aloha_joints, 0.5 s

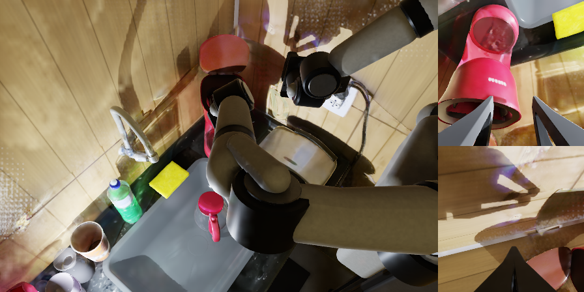R joints -142 16 -115 -109 -22 -43 -86, 353 -154 518, 56 -79 -25, -8 25 -97, 0. L joints -97 39 -92 -103 -53 -34 -32, 428 22 377, 38 -19 -91, 42 91 -1, 38. Camera 114 440 1064, 35 -43 -83, -78 -62 0
[-1.685, 0.676, -1.602, -1.794, -0.928, -0.586, -0.550, 0.42, -2.470, 0.282, -2.007, -1.910, -0.380, -0.746, -1.503, 0.00]

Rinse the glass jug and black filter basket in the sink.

[-1.672, 0.465, -1.500, -1.571, -0.787, -0.678, -0.662, 0.43, -2.474, 0.282, -2.012, -1.906, -0.374, -0.740, -1.502, 0.00]
